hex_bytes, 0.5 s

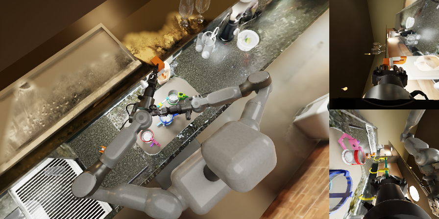R -93 1062 288, -98 -1 -21, 1 -100 1, 12. L -36 851 479, 27 0 96, 0 100 0, 46. Camera 1272, 0 96 29, 100 0 0

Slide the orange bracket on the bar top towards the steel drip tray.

800800800800800800FFF6927FB5847F78367FDFFF
